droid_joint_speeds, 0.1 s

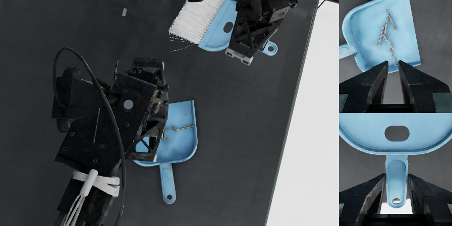R joints 40 -7 40 6 53 139, -194 -253 93, -9 2 -100, -24 -97 0, 24. L joints -5 34 -28 0 83 -107, -51 -49 130, 0 -1 -100, 20 -98 1, 11. Camera -109 8 693, 5 -13 -99, -96 -27 -1

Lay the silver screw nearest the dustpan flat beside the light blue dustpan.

[0.00, 0.00, 0.00, 0.00, 0.00, 0.00, 1.00, -0.06, 0.07, 0.20, -0.02, -0.26, -0.51, 0.85]
